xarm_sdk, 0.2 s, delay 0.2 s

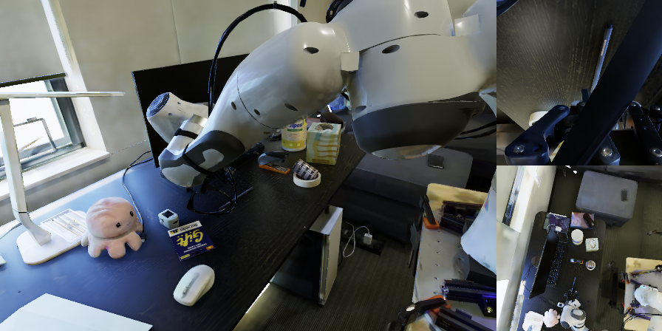R 645 10 88, -7 -56 -83, 99 -13 0, 32. Camera 183 612 521, 49 -75 -45, -85 -52 -6
arm.set_servo_cartesian([645.0, 10.3, 87.8, 179.8, 34.1, 82.4])
arm.set_gripper_position(314)

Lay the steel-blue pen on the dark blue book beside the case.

arm.set_servo_cartesian([648.3, 19.6, 84.3, 180.2, 35.0, 80.6])
arm.set_gripper_position(318)
